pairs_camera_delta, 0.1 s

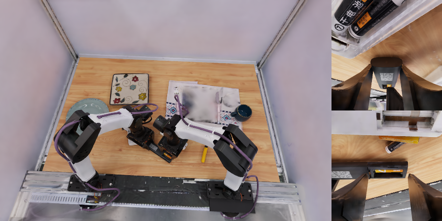R 13 198 917, -1 48 88, 83 49 -26, 55. L -82 166 957, 14 56 82, 56 -72 40, 39. Camera 937, 1 -47 -88

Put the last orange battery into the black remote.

R: position x=+20 y=-26 z=-12 rotation rx=+4.6 ry=+5.5 rz=-4.4 grip=+2 | L: position x=+0 y=+2 z=-2 rotation rx=-0.6 ry=+0.1 rz=+0.0 grip=-15
